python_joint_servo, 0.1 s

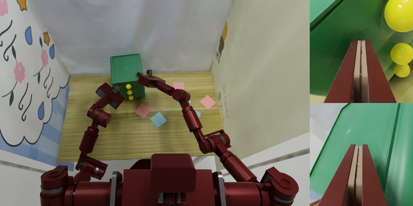R joints 151 -115 -88 -28 39 35 -10, 640 129 233, 60 72 -34, 35 -62 -70, 0. L joints 57 94 -67 -94 -8 71 18, 577 243 187, 75 -33 -57, -57 -77 -30, 0. Camera -1 53 1313, 40 -1 -92, 0 -100 1
right.servo_j([2.628, -1.999, -1.536, -0.494, 0.683, 0.619, -0.171])
right.gripper.move(0.000)
left.servo_j([0.992, 1.637, -1.168, -1.646, -0.136, 1.238, 0.308])
left.gripper.move(0.000)

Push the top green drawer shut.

right.servo_j([2.629, -1.999, -1.536, -0.493, 0.684, 0.619, -0.171])
left.servo_j([0.999, 1.640, -1.158, -1.720, -0.126, 1.304, 0.287])
